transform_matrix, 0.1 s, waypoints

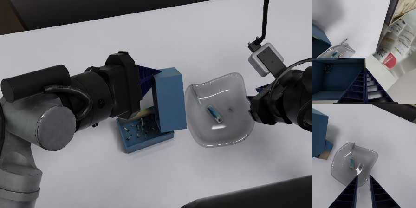R 351 -211 140, 47 24 -85, 46 -89 0, 26. L 429 -28 157, 37 -72 -59, 81 -7 58, 3. Camera 142 36 872, 30 -7 -95, -21 -98 0
right matrix: 0.756 0.455 0.470 0.351 0.388 -0.890 0.238 -0.211 0.526 0.003 -0.850 0.140; gripper: 0.026
left matrix: 0.455 0.812 0.365 0.429 0.694 -0.066 -0.717 -0.028 -0.559 0.579 -0.594 0.157; gripper: 0.003

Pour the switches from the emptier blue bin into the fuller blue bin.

right matrix: 0.755 0.455 0.473 0.351 0.389 -0.891 0.235 -0.211 0.528 0.007 -0.849 0.140
left matrix: 0.387 0.809 0.442 0.430 0.625 0.122 -0.771 -0.004 -0.678 0.574 -0.459 0.152; gripper: 0.000
